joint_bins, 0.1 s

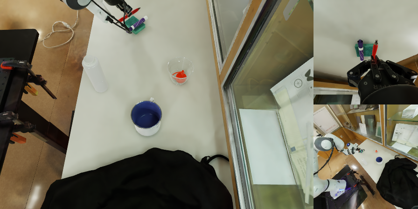R joints 22 49 7 -115 -15 189 0, 561 371 61, 31 30 -90, -65 76 3, 10. Camera 643 -399 697, 2 45 -89, 100 -6 -1

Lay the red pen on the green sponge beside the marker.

129 128 128 128 128 128 128 0
